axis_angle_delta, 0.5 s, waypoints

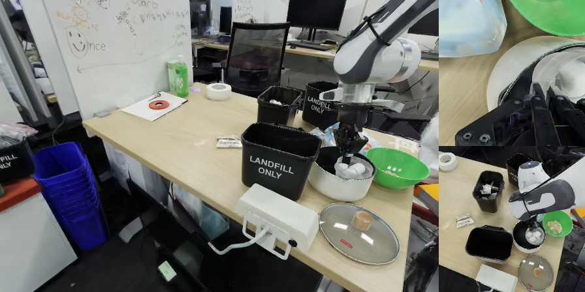R 462 -145 64, -24 16 -96, -79 54 29, 7. Camera 262 501 468, 65 -53 -54, -63 -78 1

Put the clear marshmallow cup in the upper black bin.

position: 0.3 0.0 -0.1; rotation: 0.57 0.82 -0.03 11.2; gripper: 0.8
